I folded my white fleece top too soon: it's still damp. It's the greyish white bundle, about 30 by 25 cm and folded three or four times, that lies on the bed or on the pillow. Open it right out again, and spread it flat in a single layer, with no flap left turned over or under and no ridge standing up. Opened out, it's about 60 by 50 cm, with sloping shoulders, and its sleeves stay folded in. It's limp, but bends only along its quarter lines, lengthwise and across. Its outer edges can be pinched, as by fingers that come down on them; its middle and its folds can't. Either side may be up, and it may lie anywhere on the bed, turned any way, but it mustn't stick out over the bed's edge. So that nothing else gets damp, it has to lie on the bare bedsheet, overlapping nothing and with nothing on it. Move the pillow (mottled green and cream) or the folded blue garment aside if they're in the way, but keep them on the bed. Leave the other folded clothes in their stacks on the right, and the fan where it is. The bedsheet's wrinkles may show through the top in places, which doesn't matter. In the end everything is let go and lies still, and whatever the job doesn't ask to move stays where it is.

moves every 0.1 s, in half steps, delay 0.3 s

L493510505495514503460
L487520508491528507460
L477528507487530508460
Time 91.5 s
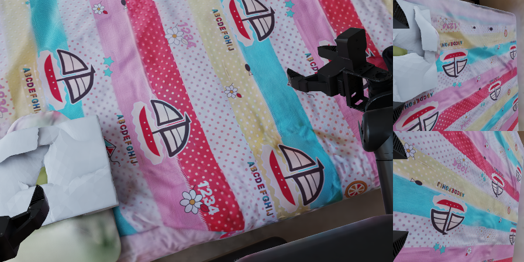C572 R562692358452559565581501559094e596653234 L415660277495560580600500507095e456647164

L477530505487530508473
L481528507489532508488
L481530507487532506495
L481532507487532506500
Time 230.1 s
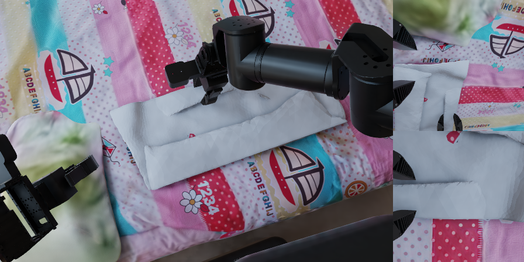C572 R503724348482598499464494593045e567617299 L441678289520581555586458531045e397591184

R499504496 L493496503
R498502498 L493498503
hold
hold
hold
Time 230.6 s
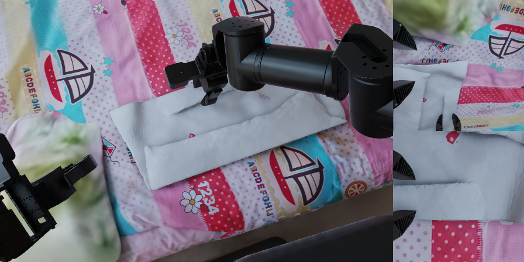C572 R503724348482598499464495593045e567617299 L440677289520581555586459531045e397591184

hold
R501504496
R501510492
R503512492
R503512496
R502512498
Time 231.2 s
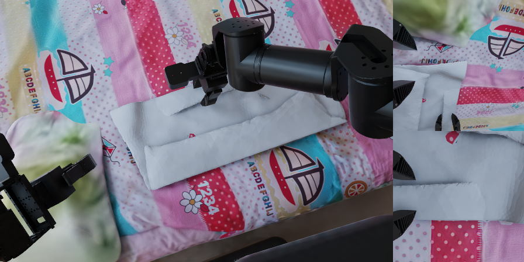C572 R503725348482598499464494593045e566618299 L440677289519581555586459531045e397591184

R502512498
R502514500
R500514500
R500500500
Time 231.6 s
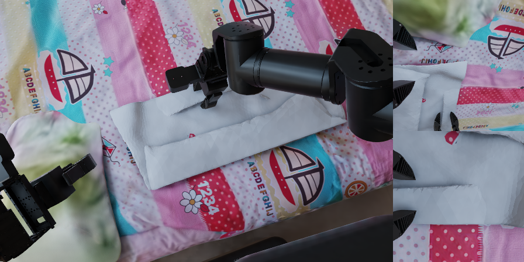C572 R503727347482598499464495593045e566619298 L440677289519581555586459531045e397591184

R500500500
R500498500
R502498500
R502496500
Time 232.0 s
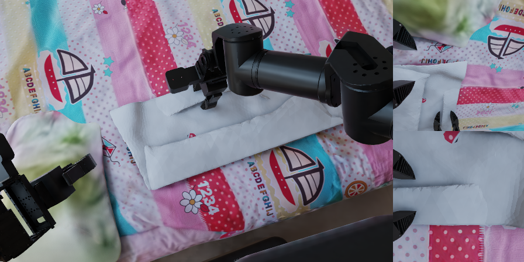C572 R503728347482598499464495593047e564620297 L440677289519581555586459531045e397591184

R502496500
R502498500500500500460
R502500500500500500460
R504502503500502500462
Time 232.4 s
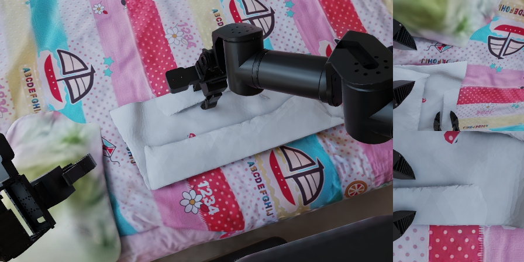C572 R503728347482598499464495593046e565619298 L440677289519581555586459531045e397591184

R507506495498500498479
R506506499500500500491
R506506499500500500491
R506506499500500498491
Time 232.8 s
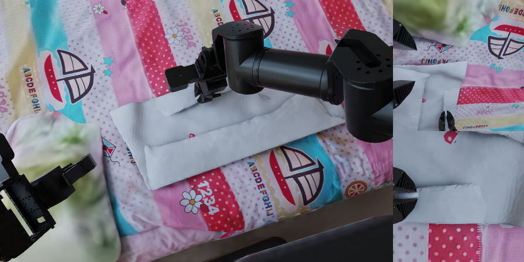C572 R503727347482598498464495593010e565619298 L440677289519581555586459531045e397591184

R504504499
R506504499
R506504499
R506504499
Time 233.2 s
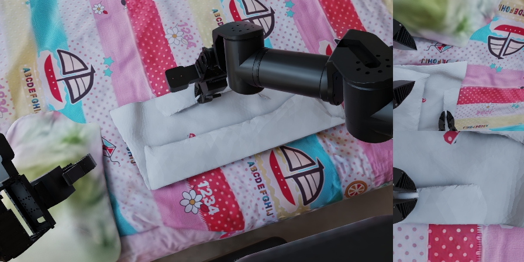C572 R503727347482598498464495593009e566619298 L440677289519581555586459531045e397591184

R506504499
R506504499
R506504499
R506504499
R506504499
R507476497500502502491
R507448493497502506491
R496434514497504506491
R485434534501504504491
R481452548503504505491
R483470548501504504491
